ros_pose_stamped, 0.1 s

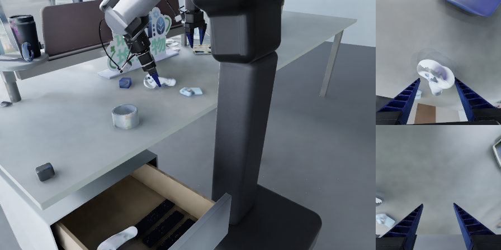R 366 -270 371, 0 -1 -100, 5 -100 1, 71. L 338 22 279, -21 -26 -94, 77 -64 1, 81. Camera -506 823 754, 55 -66 -51, -76 -65 0
right_pose: {position: {x: 0.3661, y: -0.2695, z: 0.3714}, orientation: {x: 1.000, y: 0.025, z: 0.002, w: 0.003}}
right_gripper: {position: 0.0711}
left_pose: {position: {x: 0.3383, y: 0.0217, z: 0.2795}, orientation: {x: 0.892, y: 0.420, z: -0.153, w: 0.076}}
left_gripper: {position: 0.0808}

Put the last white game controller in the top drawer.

right_pose: {position: {x: 0.3659, y: -0.2695, z: 0.3714}, orientation: {x: 1.000, y: 0.025, z: 0.002, w: 0.003}}
right_gripper: {position: 0.0715}
left_pose: {position: {x: 0.3384, y: 0.0217, z: 0.2795}, orientation: {x: 0.891, y: 0.420, z: -0.153, w: 0.076}}
left_gripper: {position: 0.0781}
